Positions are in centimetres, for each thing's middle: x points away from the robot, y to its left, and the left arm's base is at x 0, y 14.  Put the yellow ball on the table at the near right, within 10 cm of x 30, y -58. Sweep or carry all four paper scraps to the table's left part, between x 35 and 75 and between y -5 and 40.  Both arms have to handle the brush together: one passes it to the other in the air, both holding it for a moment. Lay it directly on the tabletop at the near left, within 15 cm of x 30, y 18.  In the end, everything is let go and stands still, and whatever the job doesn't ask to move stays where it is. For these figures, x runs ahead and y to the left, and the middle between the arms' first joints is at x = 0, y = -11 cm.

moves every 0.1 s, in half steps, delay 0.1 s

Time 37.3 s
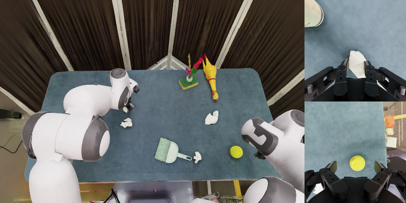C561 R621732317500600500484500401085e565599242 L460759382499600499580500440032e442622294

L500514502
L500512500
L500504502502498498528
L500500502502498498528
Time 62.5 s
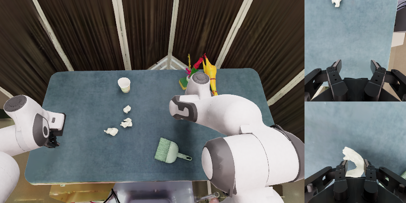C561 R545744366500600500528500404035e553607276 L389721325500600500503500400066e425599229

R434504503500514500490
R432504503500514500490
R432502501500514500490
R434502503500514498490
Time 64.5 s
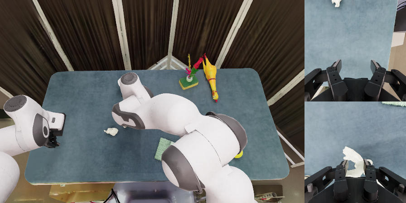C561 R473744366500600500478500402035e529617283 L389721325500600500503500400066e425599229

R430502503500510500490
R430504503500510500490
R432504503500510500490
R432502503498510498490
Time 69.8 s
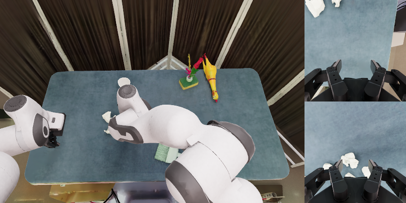C561 R469742351492600503466500406058e531611274 L389721325500600500503500400066e425599229

R563500464502498506500
R563498464504498506500
R563498462502500506500
R561498462502500506500
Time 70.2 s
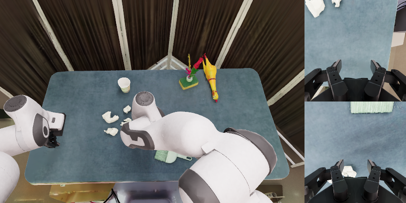C561 R484742344487599505467500406054e539606267 L389721325500600500503500400066e425599229

R561500462502500506500
R561500464504500506500
R561500462504498506500
R561498464504498506500
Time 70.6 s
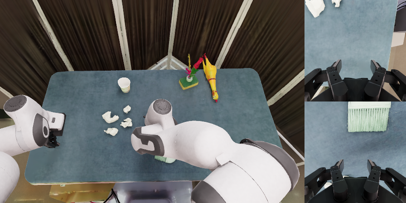C561 R495742338483598506466500406054e543602260 L389721325500600500503500400066e425599229

R563500464502500506500
R563500464502500506500
R563500464502498506500
R563498464504498506500
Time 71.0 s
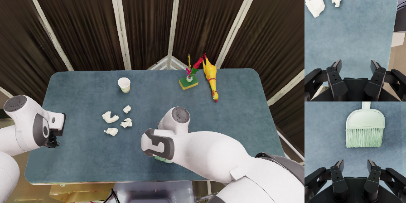C561 R508743331479598507467500406054e548600253 L389721325500600500503500400066e425599229

R561498464
R561500464502500504500
R561500466502500506500
R565500467502500506500
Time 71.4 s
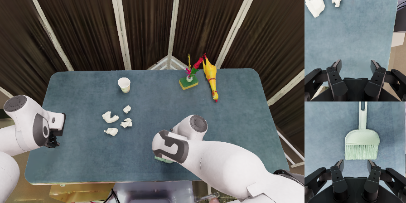C561 R521743324476597509467500406054e553599245 L389721325500600500503500400066e425599229

R563500464502498506500
R561502462
R559510464502500506500
R556518468
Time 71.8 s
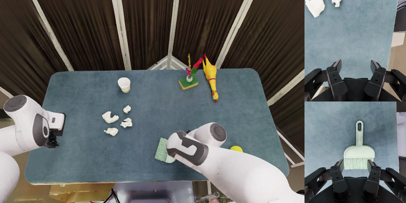C561 R534743317472595510467500406054e558598238 L389721325500600500503500400066e425599229

R534514480
R525516488502498502500
R521522487
R529530484
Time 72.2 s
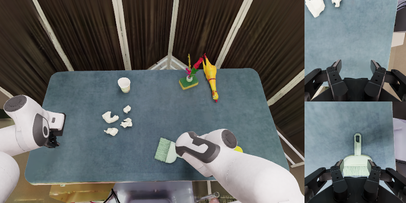C561 R541746314469595511467500406054e561599238 L389721325500600500503500400066e425599229

R519522489
R508514495502500502500
R508514495
R508516495e484500525
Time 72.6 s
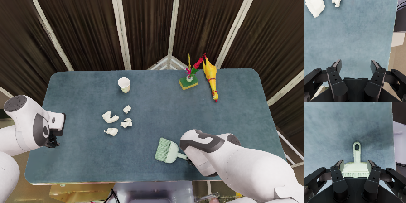C561 R545751311468594512466500406054e560599244 L389721325500600500503500400066e425599229

R504514496e482502525
R502514496
R506514494
R506512496500500502500
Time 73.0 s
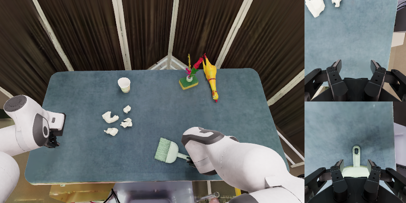C561 R546754311469594511466500406054e558599247 L389721325500600500503500400066e425599229

R502506498
hold
hold
hold
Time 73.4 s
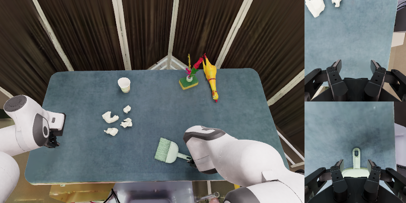C561 R547755311468594512466500406054e558599250 L389721325500600500503500400066e425599229

hold
R498506498500498500495
R498512498500498500495
R498512500
R498512504
R496512502500498500500
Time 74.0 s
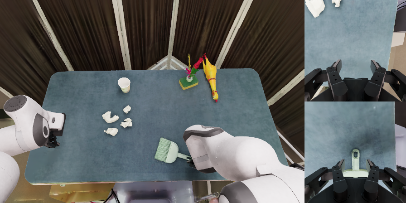C561 R547757310468594511467500406049e556600253 L389721325500600500503500400066e425599229

R498512500
R498512500500498500495
R498512502502498502495
R498512500
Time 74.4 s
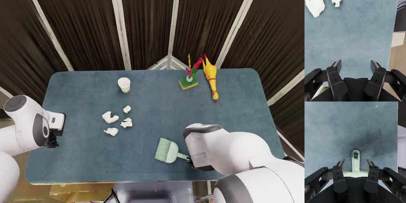C561 R546759310467594511468500405044e554601257 L389721325500600500503500400066e425599229

R500512502
R500512504
R498512500
R500514500498500500495
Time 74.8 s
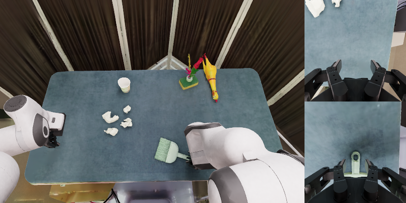C561 R546761310467594511468500405044e552601260 L389721325500600500503500400066e425599229

R498512502500500500495
R500510500
R500508500
R498506500
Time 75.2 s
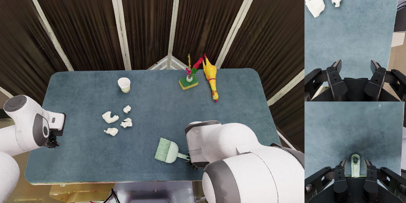C561 R546763310467594511468500405040e551603264 L389721325500600500503500400066e425599229

R498508502
R500510500
R500510502
R500500500
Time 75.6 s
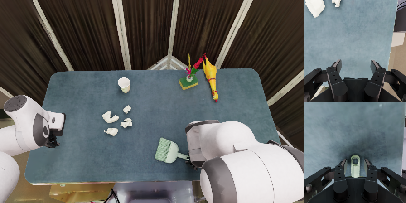C561 R546764310467594511468500405040e550603265 L389721325500600500503500400066e425599229

hold
R500498500
hold
R500496498
